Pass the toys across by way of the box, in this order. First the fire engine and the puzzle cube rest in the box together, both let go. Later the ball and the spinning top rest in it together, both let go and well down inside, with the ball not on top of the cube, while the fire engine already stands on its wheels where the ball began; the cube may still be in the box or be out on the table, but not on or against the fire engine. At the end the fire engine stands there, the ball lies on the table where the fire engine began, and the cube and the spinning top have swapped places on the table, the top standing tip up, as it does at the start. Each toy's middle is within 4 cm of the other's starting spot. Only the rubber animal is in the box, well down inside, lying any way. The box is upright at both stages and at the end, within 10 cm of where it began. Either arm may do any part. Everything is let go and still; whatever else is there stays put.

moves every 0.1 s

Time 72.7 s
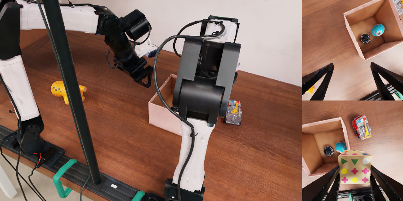C541 R545639411513598515580499440055 L489638434535592519559494420085

R519487465504501499490 L541500493498519496500
R515485476505501498490 L531502492498515497500
R514487477505500498490 L531502491498516497500
R515490473505500498490 L534501492498517496500
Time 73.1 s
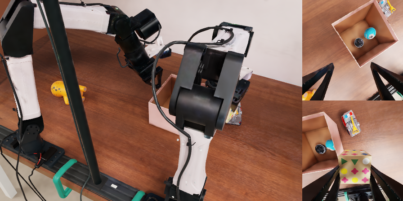C541 R551639402513598515578499437055 L498638434540591513548492413085

R519491465504501498490 L541501492498519496500
R513488476504500497490 L530502491498516497500
R512492478505499497490 L530502490498516497500
R513498474504499498490 L533501490498517496500
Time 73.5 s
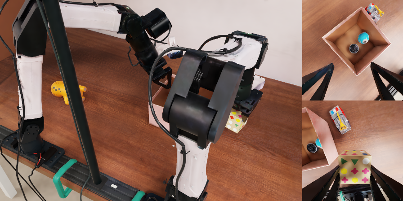C541 R557640392514598515576499435055 L508638433544589507535490407085

R517502465503501498490 L539502490498520496500
R512497477504499497490 L528505490497516498500
R507505486504498497490 L529505489497517498500
R505516490504499498490 L533503489497518497500
